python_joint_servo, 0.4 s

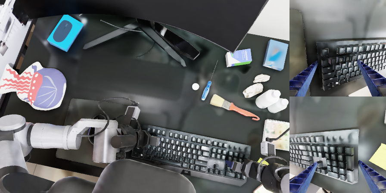R joints 0 -85 31 -104 -104 37 -93, 252 -339 46, 23 41 -88, 5 -91 -41, 103. L joints -34 42 -63 -123 28 69 3, 259 18 39, 28 -36 -89, 7 -92 39, 103. Camera 142 -13 1121, 24 6 -97, 26 -97 0
right.servo_j([-0.001, -1.478, 0.540, -1.822, -1.811, 0.652, -1.621])
right.gripper.move(0.103)
left.servo_j([-0.585, 0.737, -1.099, -2.151, 0.489, 1.199, 0.052])
left.gripper.move(0.103)

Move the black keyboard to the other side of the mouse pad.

right.servo_j([-0.001, -1.466, 0.528, -1.788, -1.848, 0.673, -1.669])
left.servo_j([-0.567, 0.762, -1.098, -2.167, 0.480, 1.150, 0.059])
left.gripper.move(0.101)
